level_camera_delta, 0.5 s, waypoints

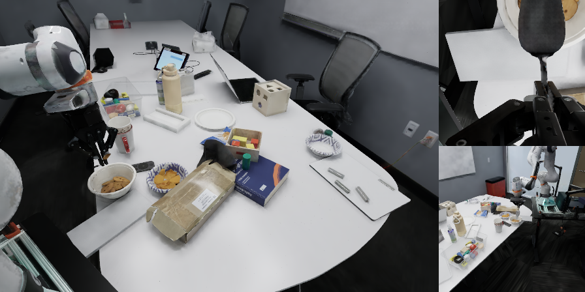R -324 455 511, 16 96 -22, 73 4 69, 8. Camera 639, 2 61 79, 100 -3 0

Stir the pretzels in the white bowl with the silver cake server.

R482488538462511462492
